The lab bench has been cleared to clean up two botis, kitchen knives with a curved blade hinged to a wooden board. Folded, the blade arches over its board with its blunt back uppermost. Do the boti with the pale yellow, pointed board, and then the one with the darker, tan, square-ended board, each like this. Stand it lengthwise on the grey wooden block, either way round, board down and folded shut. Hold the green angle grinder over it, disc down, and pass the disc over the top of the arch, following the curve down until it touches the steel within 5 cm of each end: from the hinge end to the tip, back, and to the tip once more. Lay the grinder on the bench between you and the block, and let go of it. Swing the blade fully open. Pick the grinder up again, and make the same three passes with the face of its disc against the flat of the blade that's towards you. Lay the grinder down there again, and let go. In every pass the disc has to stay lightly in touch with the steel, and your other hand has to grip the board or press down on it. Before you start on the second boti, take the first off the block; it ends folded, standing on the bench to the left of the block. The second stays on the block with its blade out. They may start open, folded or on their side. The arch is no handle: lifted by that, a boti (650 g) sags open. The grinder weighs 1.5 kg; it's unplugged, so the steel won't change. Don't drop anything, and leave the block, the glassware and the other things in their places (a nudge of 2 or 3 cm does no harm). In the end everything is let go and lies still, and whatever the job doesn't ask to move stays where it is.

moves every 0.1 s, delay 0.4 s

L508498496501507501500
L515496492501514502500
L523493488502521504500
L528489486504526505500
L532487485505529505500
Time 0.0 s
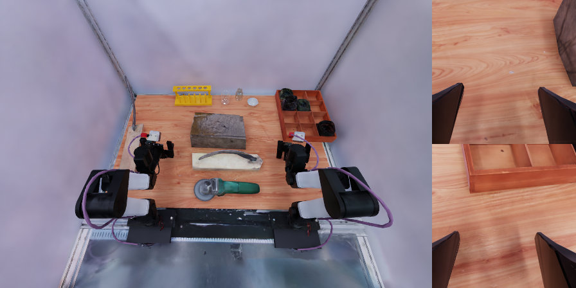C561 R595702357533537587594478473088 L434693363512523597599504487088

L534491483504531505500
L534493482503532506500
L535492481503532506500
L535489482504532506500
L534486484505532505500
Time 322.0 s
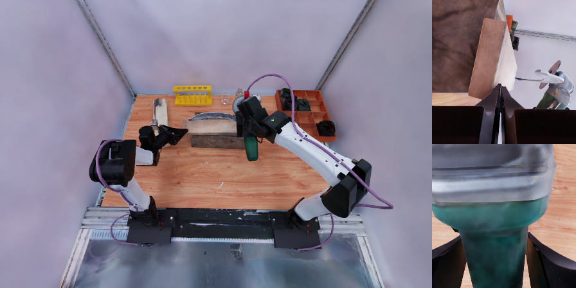C561 R534661358498573569600497507063 L462683375559520578513402516000

R475495501496490501490 L499529491487499502500
R474495501497490501490 L499529491487499502500
R475494500497490501490 L499529491487499502500
R476495499497490501490 L499529491487499502500
R476495499497490502490 L499529491487499502500
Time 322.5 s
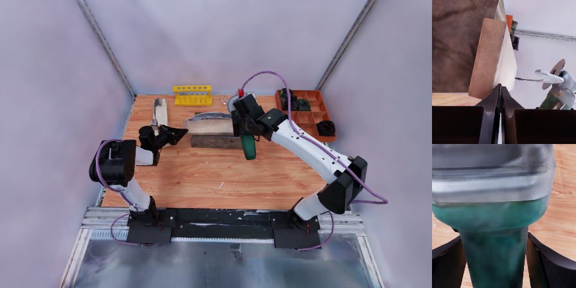C561 R529660359494573568599496513063 L462683375559520578513402516000

R475496500497491502490 L499529491487499502500
R475496501498491503490 L499529491487499502500
R474496501498490503490 L499529491487499502500
R473495501498490504490 L499529491487499502500
R471494502499490504490 L499529491487499502500
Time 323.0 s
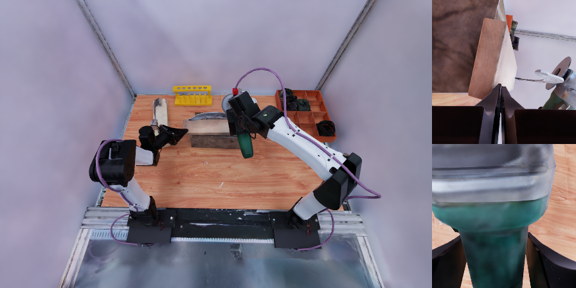C561 R525658360490573567598496519063 L462683375559520578513402516000

R470492503499490504490 L499529491487499502500
R470492502500490505490 L499529491487499502500
R470492502500489505490 L499529491487499502500
R470492502500489505490 L499529491487499502500
R471492503500490505490 L499529491487499502500
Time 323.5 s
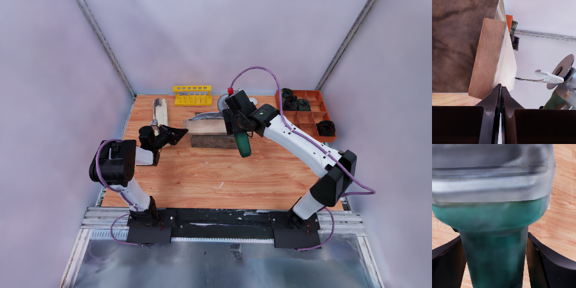C561 R521658360487574566597496523063 L462683375559520578513402516000

R469492503500490506490 L498529491487499502500
R468492502500490506490 L499529491487499502500
R467492501500490506490 L499529491487499502500
R466492502500489506490 L499529491487499502500
R465492501500489506490 L499529491487499502500
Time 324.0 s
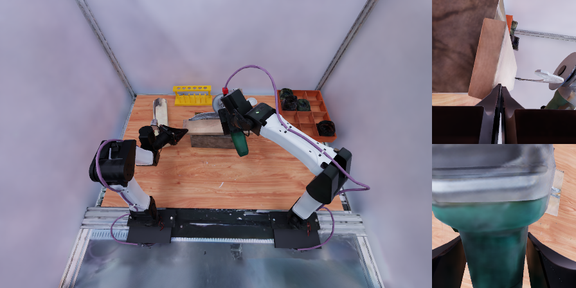C561 R517658361484574565596495529063 L462683375559520578513402516000

R466492501500489506490 L499529491487499502500
R466492501500489506490 L499529491487499502500
R466491500500489506490 L499529491487499502500
R466492500499489506490 L499529491487499502500
R466493499499488506490 L499529491487499502500
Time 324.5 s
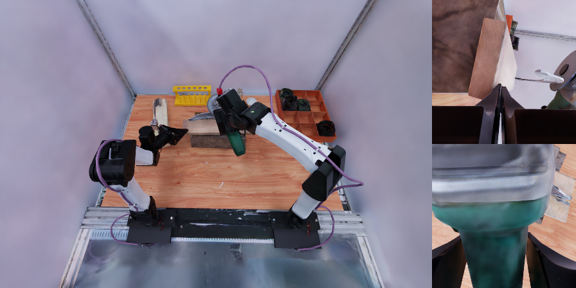C561 R513659361481575564594495534063 L462683375559520578513402516000

R466495497499488506490 L499529491487499502500
R467496496498488506490 L499529491487500502500
R465496495498488506490 L499529491487500502500
R463496496498488506490 L499529491487500502500
R463497494497488506490 L499529491487499502500
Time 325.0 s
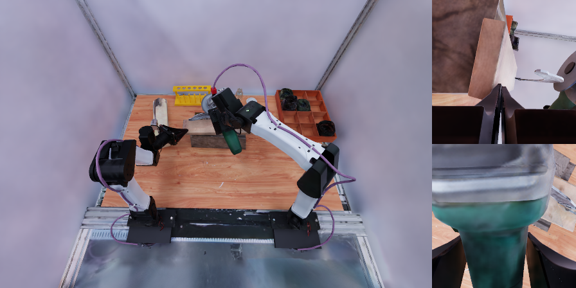C561 R508658362477574563592495538063 L462684375559520578513402516000

R464498493497488505490 L499529491487499502500
R465499492496488505490 L499529491487499502500
R468500492496488505490 L499529491487500502500
R469500492496488505490 L499529491487500502500
R470500492496488504490 L499529491487500502500
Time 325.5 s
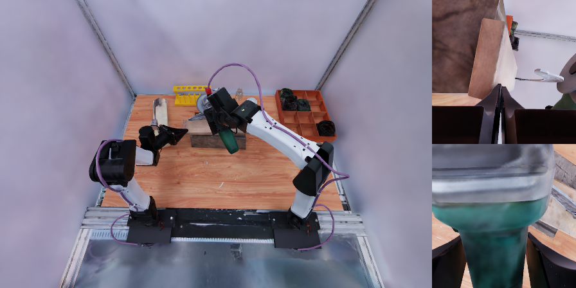C561 R503658363474574562590495543063 L462684375559520578513402516000

R468499492496488504490 L499529491487499502500
R466499492496488504490 L499529491487499502500
R467499490496488505490 L499529491487499502500
R469499490496488505490 L499529491487500502500
R470498490496488504490 L499529491487500502500
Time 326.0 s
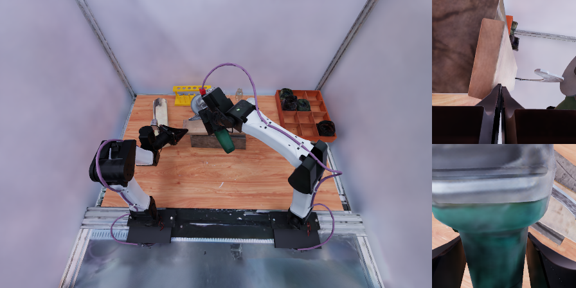C561 R498658363471574561588495547063 L462684375559520578513402516000

R469498491496488504490 L499529491487500502500
R469497491496488505490 L499529491487500502500
R470498491496488505490 L499529491487499502500
R471497491497488506490 L499529491487499502500
R471496492497489506490 L499529491487499502500
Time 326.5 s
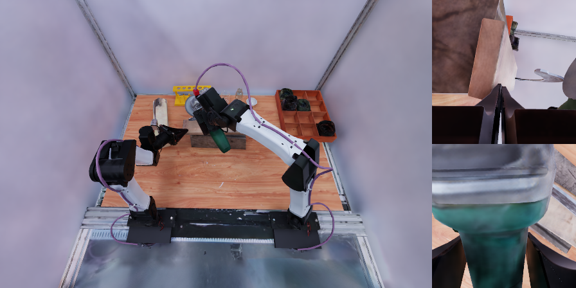C561 R493659363468574559586495552063 L462684375559520578513402516000

R470496492498489506490 L499529491487500502500
R467496493498489507490 L499529491487500502500
R467496493498488507490 L499529491487500502500
R466495493498488507490 L499529491487500502500
R466494494499488507490 L499529491487499502500
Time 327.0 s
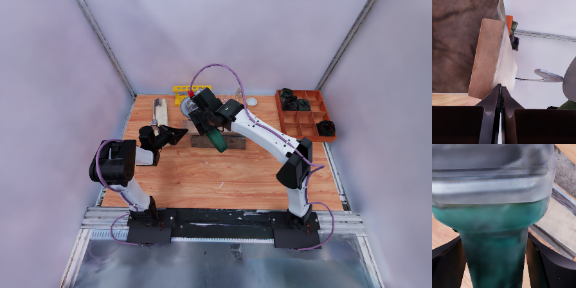C561 R488661363466575557583495555063 L462684375559520578513402516000

R466494494499488508490 L499529491487499502500
R470493493499489508490 L499529491487499502500
R471492493499489508490 L499529491487500502500
R470492494499489508490 L499529491487500502500
R469494495499489509490 L499529491487500502500
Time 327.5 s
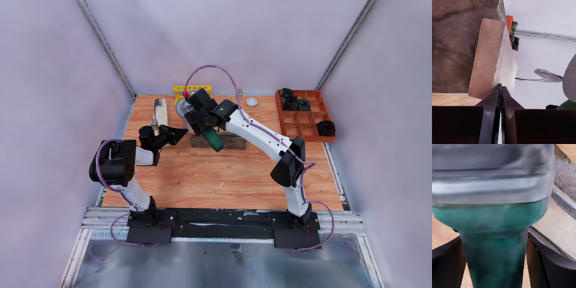C561 R484663364464575556581495559063 L462684375559520578513402516000

R469494494499490509490 L499529491487500502500
R472487492500490509490 L499529491487499502500
R474481491500491510490 L499529491488499502500
R475476491501491511490 L499529491487499502500
R475472491502491511490 L499529491487500502500
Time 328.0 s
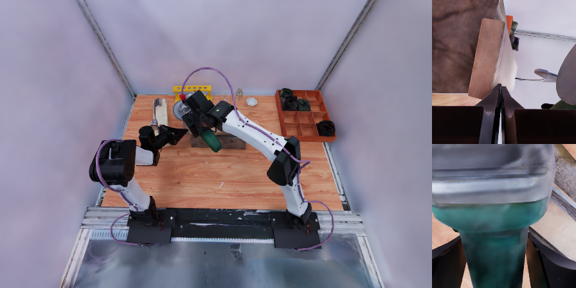C561 R481666365463575554579494562063 L462684375559520578513402516000

R476468491502492512490 L499529491487500502500
R476464491503492512490 L499529491487500502500
R476461491503492513490 L499529491487500502500
R478459491504492513490 L499529491487499502500
R480463491503492512490 L499529491487499502500
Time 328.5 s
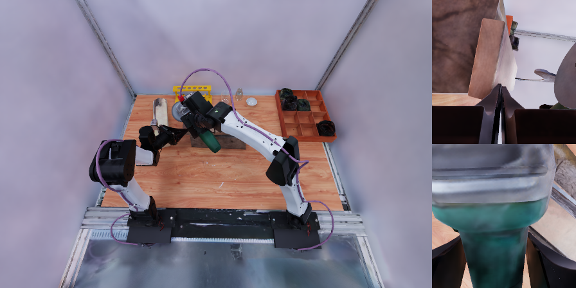C561 R480666364462575554578494563063 L462684375559520578513402516000

R482463490503493511490 L499529491487499502500
R484459490503493511490 L499529491487500502500
R485455490503494511490 L499528491488500502500
R485453490503494511490 L499529491487500502500
R486453490503495511490 L499529491487499502500
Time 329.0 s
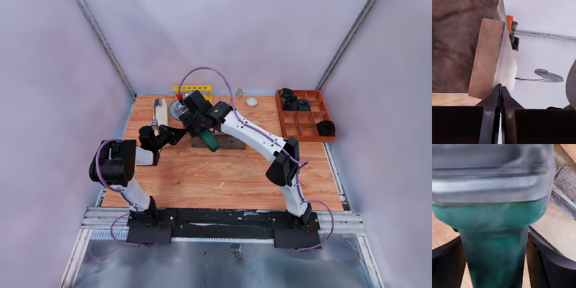C561 R478663364460574554577495563063 L462684375559520578513402516000

R487457490503495510490 L499529491487499502500
R489462489502495508490 L499529491487499502500
R490468489501495507490 L499529491488500502500
R489473490501495507490 L499529491487500502500
R487479492501496507490 L499529491487500502500
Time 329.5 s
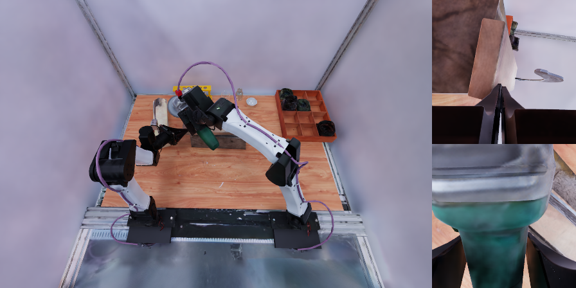C561 R478657363458571556577496564063 L462684375559520578513402516000

R486484493501495507490 L499529491487499502500
R486484493501495507490 L499529491487499502500
R485484493501495508490 L499529491487499502500
R485484494501495508490 L499529491487500502500
R486484495501495507490 L499529491487500502500
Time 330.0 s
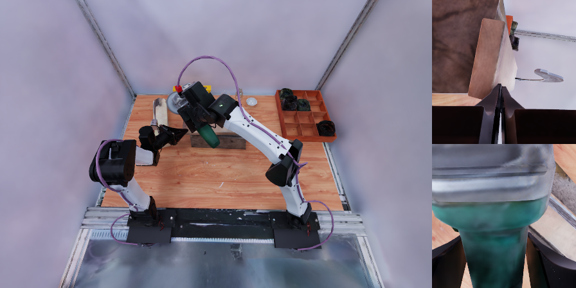C561 R479652362458571557577495563063 L462684375559520578513402516000

R488484497501496507490 L499529491487500502500
R491485500502498506490 L499529491487499502500
R493492503502499505490 L499529491487499502500
R496498504 L499529491487499502500
R497499505 L499529491487500502500
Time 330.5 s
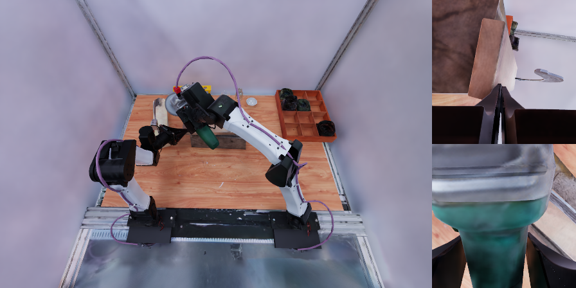C561 R477651360455571555576497565063 L462684375559520578513402516000

R497499505 L499529491487500502500
R497499505 L499529491487500502500
R501496495503495503490 L499529491488500502500
R505492485504490503490 L499529491487499502500
R513491474503485502490 L499529491487499502500
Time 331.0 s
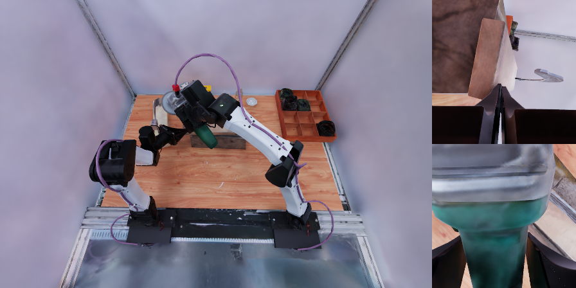C561 R476648359452569554574499567063 L462684375559520578513402516000

R519479467504481503490 L499529491487499502500
R518468466506480506490 L499529491487500502500
R509461478508484509490 L499529491487500502500
R507467479508484509490 L499529491487500502500
R508480477506483506490 L499529491487499502500
R514497469503481502490 L499529491487499502500
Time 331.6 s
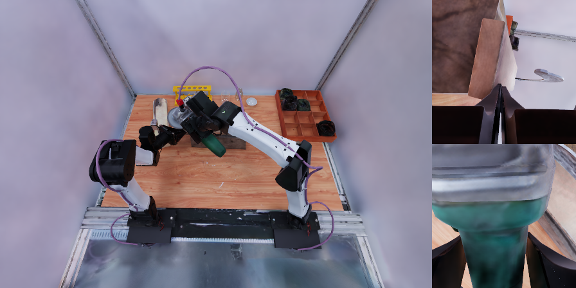C561 R483658351454578543566498575063 L462684375559520578513402516000

R512503473500484499490 L499529491487499502500
R511507472499483499490 L499529491487500502500
R511507471499482499490 L499529491487500502500
R515511465499480499490 L499529491487500502500
R513507468498482500490 L499529491487500502500
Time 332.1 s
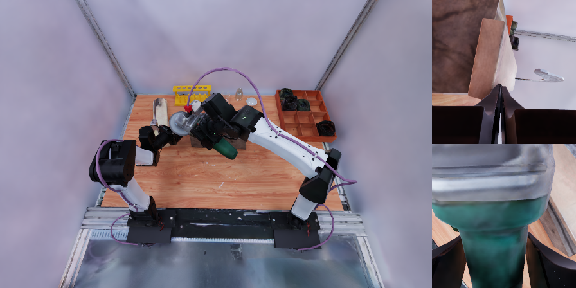C561 R491652341446575538553496584063 L462684375559520578513402516000

R512509467498481500490 L499529491487499502500
R511514467497480500490 L499529491487499502500
R514522463496479498490 L499529491487499502500
R511522466494481498490 L499529491487500502500
R510526466494481498490 L499529491487500502500
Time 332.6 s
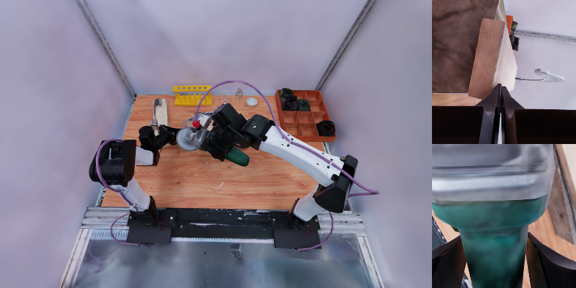C561 R500657332446579528540495591063 L462684375559520578513402516000

R509528465493481498490 L499529491487500502500
R513533462493480497490 L499529491487499502500
R509529465492482498490 L499529491487499502500
R505533467492483499490 L499529491487499502500
R502538470492484500490 L499529491487500502500
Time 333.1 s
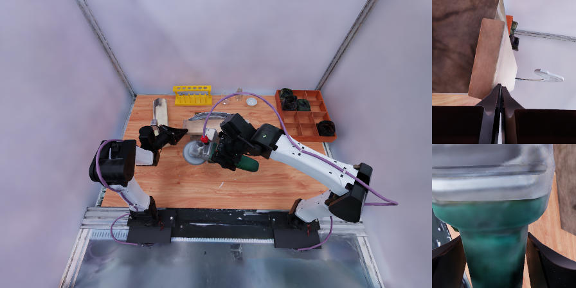C561 R508663323446582520526494596063 L462684375559520578513402516000

R500540472493485501490 L499529491487500502500
R499546474492487500490 L499529491487500502500
R496548477492489501490 L499529491487499502500
R492546480492491502490 L499529491487499502500
R491532483493492503490 L499529491487499502500
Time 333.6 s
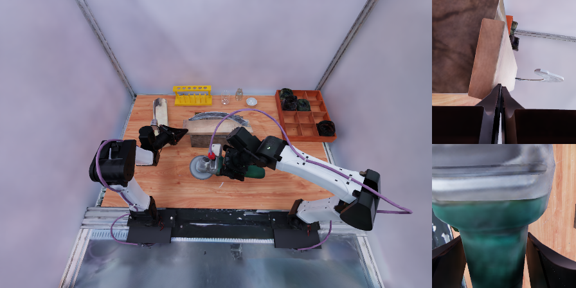C561 R514674316448584512513494599063 L462684375559520578513402516000

R490527484493493503490 L499529491487500502500
R489524485493493503490 L499529491487500502500
R489527485492493503490 L499529491487500502500
R493529483491493501490 L499529491488500502500
R496530482490494499490 L499529491487499502500
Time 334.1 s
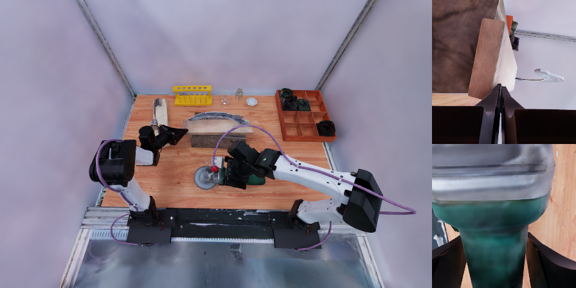C561 R517688312449586509509495599063 L462684375559520578513402516000

R496526481490494499490 L499529491487499502500
R496525481490493499490 L499529491487499502500
R495526482490493499490 L499529491487500502500
R496527482490494498490 L499529491487500502500
R496529481489494498490 L499529491487500502500
